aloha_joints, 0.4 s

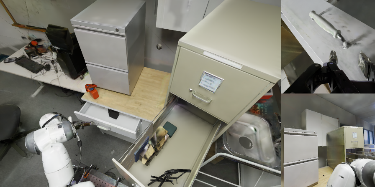R joints 41 42 15 -111 -80 95 101, 493 293 -66, 67 -67 -32, 25 61 -75, 38. Camera 96 -345 1110, 58 25 -77, 40 -92 0
[0.719, 0.736, 0.255, -1.942, -1.391, 1.653, 1.763, 0.47]

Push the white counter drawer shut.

[0.663, 0.823, 0.210, -1.769, -1.451, 1.732, 1.644, 0.46]
